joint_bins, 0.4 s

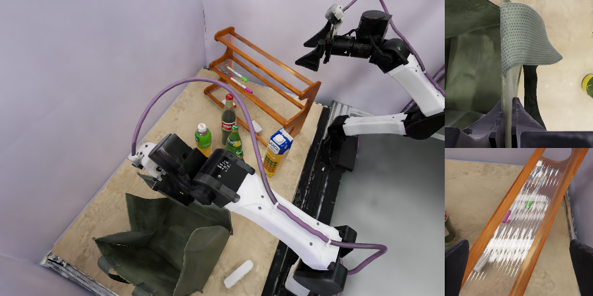R joints -13 40 68 -37 -11 -8, 244 -328 398, 99 -2 -17, 0 -99 11, 90. L joints -4 96 116 -71 2 -9, 382 265 322, 60 -7 -79, 2 -99 11, 4. Camera 177 438 874, 25 -50 -83, -90 -44 0

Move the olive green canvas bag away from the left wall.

128 128 128 128 128 128 255 101 143 143 127 118 116 0
